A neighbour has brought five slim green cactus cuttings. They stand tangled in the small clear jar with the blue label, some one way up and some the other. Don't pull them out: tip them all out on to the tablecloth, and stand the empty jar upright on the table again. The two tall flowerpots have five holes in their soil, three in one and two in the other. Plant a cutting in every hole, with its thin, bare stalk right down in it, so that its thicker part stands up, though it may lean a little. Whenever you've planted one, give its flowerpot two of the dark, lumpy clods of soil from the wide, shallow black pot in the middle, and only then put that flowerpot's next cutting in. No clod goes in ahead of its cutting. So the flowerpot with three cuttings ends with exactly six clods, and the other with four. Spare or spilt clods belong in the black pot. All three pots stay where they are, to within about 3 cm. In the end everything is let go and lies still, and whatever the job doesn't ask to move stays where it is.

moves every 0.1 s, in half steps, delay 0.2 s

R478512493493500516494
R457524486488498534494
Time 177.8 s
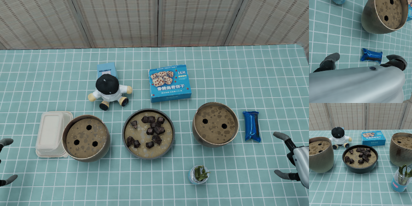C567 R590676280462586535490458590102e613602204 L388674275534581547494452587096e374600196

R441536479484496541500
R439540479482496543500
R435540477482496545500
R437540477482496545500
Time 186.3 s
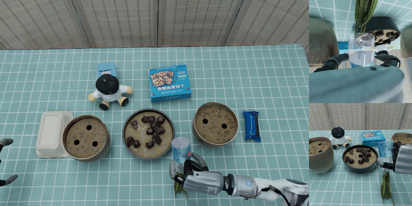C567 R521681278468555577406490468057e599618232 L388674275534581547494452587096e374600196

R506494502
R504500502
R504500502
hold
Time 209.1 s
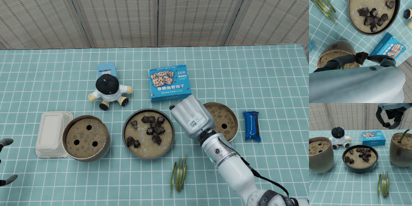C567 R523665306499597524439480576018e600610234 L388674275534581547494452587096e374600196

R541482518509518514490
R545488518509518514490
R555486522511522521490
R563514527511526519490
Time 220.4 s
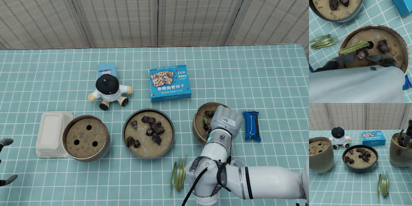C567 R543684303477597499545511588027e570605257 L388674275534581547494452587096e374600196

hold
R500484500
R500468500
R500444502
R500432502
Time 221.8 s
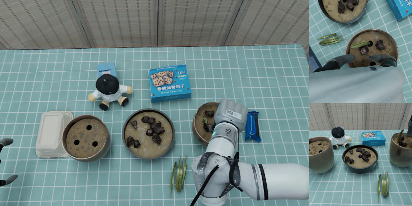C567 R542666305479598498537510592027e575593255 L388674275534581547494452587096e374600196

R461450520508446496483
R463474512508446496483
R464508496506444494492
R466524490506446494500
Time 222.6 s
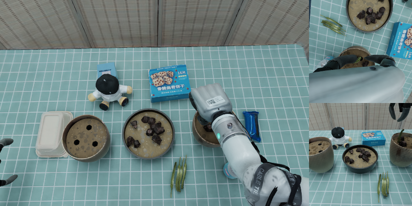C567 R527663305490599495461501592015e593589243 L388674275534581547494452587096e374600196

R469596435504450496500
R473598433504452496500
R475598431504456494500e518580457
R477598429504460494500e510580454
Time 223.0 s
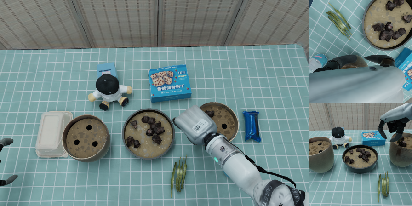C567 R521678295495600497434499575015e600602236 L388674275534581547494452587096e374600196

R479598431504464496500
R483598433502468496500
R488580451502478498500
R491562468500486498500
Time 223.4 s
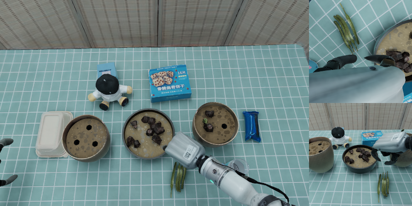C567 R516698281499600499415500553015e602619226 L388674275534581547494452587096e374600196

R499532488e489538467
R500510496
hold
hold
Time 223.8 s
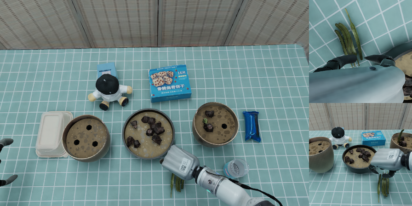C567 R514708275500600500411501546015e600632215 L388674275534581547494452587096e374600196

hold
R502520500
R502538500
R500538498
R498526500
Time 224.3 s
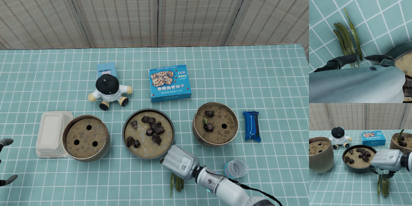C567 R515711275501600500411501546015e599634213 L388674275534581547494452587096e374600196

R500518500
R502514500
R500510500
R500506500
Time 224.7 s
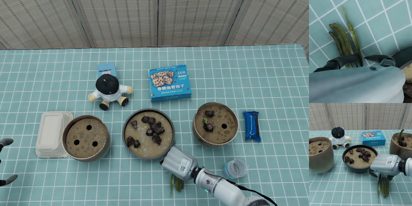C567 R514716275500600500411500546015e596640209 L388674275534581547494452587096e374600196

R502506498500500500487
R504504498500500500487
hold
hold
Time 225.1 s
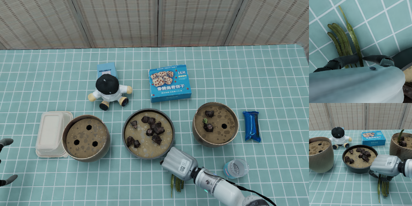C567 R514716275500600500411500546005e595641208 L388674275534581547494452587096e374600196

hold
R506478504506500498500
R512454509512502495500
R525426519522506491500
R535410528533506487500
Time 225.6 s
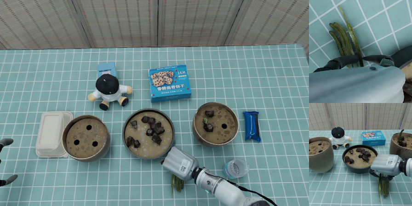C567 R516712276501600503412499547005e597638208 L388674275534581547494452587096e374600196

R541406530537506488500
R541410528535508488500
R541414528535508488500e525462489
R541416528535508488500
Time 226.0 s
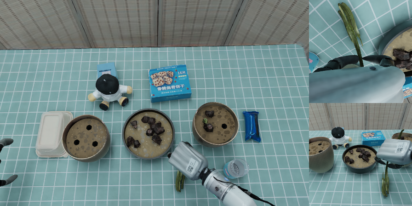C567 R523694282511596527413496550005e604629208 L388674275534581547494452587096e374600196

R525452515522506491500
R508486504506502498500
hold
hold
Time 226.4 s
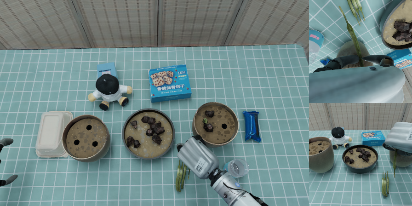C567 R528683286517590541415492552005e607625206 L388674275534581547494452587096e374600196

hold
hold
R514466509510502496500
R523432517520502495500
R533410527532504493500
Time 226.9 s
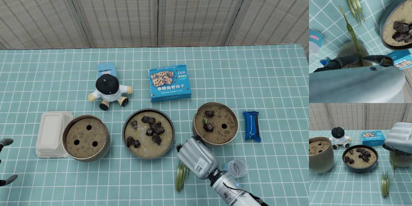C567 R529681286518588543415492552005e607624204 L388674275534581547494452587096e374600196

R541406532538504490500
R548410538545506488500e504494462
R552416542549506488500e503494476
R556434543551504484500
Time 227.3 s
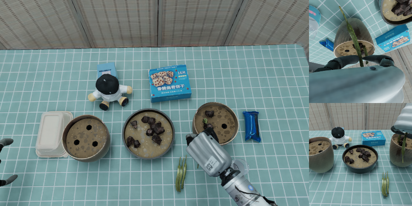C567 R536663293524573563416483551005e609621199 L388674275534581547494452587096e374600196

R556444543553504482500
R552464542553504484500
R548476542551504486500
R542506536547504488500
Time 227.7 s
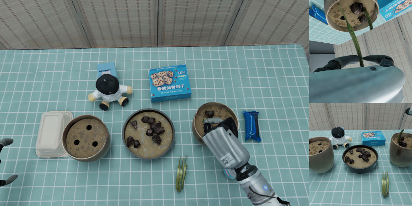C567 R548652302533543584416474547004e608624199 L388674275534581547494452587096e374600196

R539526534542504490500
R519542521526502493500
R506544510514500497500
R498528502
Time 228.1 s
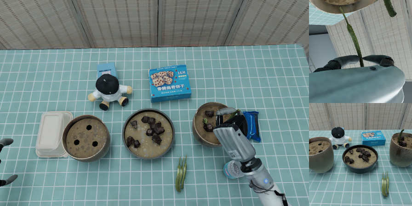C567 R557656308538517591415468542004e602633206 L388674275534581547494452587096e374600196

R496508500
R496496500
R496498500
hold
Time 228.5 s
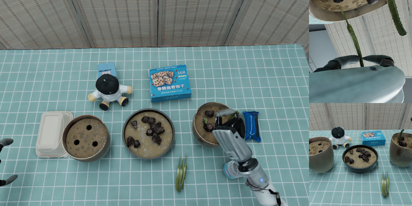C567 R557660309538514591415468541004e598638209 L388674275534581547494452587096e374600196

hold
R496510502
R496520502
R496528500
R498526498
R498518498
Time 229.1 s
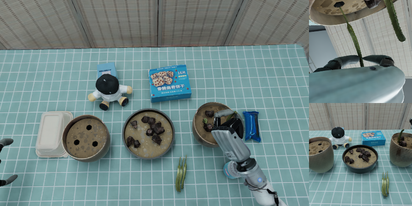C567 R557663309538514591415468541004e596639209 L388674275534581547494452587096e374600196

R498514498
R498514498
R498516498
R500514498
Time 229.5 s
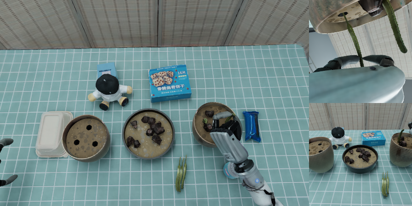C567 R557666309538514591415468541004e593642210 L388674275534581547494452587096e374600196

R500514498
R498514498
R498510500
R498506500
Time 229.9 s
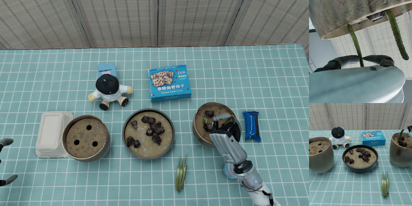C567 R557668308538514591415467541004e592643211 L388674275534581547494452587096e374600196

hold
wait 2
R498502500498500500532
R498502500498500500532
R502500498500500500520
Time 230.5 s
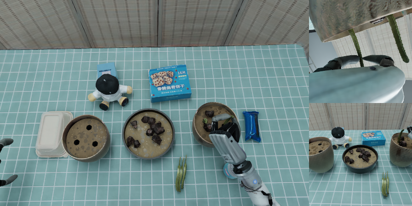C567 R556669308538514591415468541010e591644211 L388674275534581547494452587096e374600196

R504500500500500500506
hold
hold
hold
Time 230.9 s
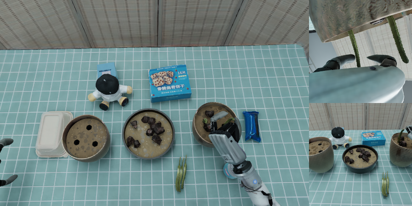C567 R556669308538515591415468541026e591643211 L388674275534581547494452587096e374600196

R506486498
R510474494
R512456495
R508446496
R506464500
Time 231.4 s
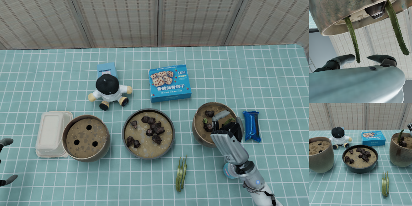C567 R557664307538515591414468540026e595640210 L388674275534581547494452587096e374600196

R504490500
hold
hold
hold
